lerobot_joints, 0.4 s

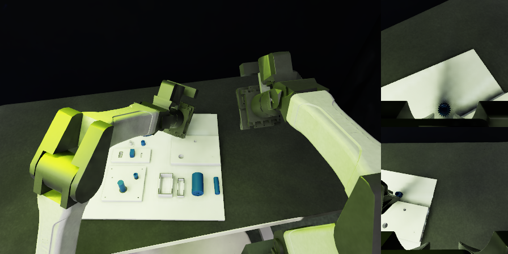R joints -1 73 61 -38 -2 0, 316 -250 157, 63 2 -78, 1 -100 -2, 47. L joints -37 126 89 -10 0 0, 435 -75 29, 56 -41 -72, -59 -80 0, 31. Camera -115 1 703, 64 -13 -76, -19 -98 0
{"right_j1.pos": -0.9, "right_j2.pos": 73.5, "right_j3.pos": 60.5, "right_j4.pos": -38.1, "right_j5.pos": -1.8, "right_j6.pos": -0.5, "right_grip.pos": 63, "left_j1.pos": -36.9, "left_j2.pos": 125.5, "left_j3.pos": 89.1, "left_j4.pos": -9.8, "left_j5.pos": -0.1, "left_j6.pos": -0.4, "left_grip.pos": 42}

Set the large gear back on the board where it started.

{"right_j1.pos": -0.9, "right_j2.pos": 73.5, "right_j3.pos": 60.5, "right_j4.pos": -38.1, "right_j5.pos": -1.8, "right_j6.pos": -0.5, "right_grip.pos": 63, "left_j1.pos": -35.3, "left_j2.pos": 112.9, "left_j3.pos": 81.3, "left_j4.pos": -11.7, "left_j5.pos": -2.1, "left_j6.pos": -2.5, "left_grip.pos": 41}
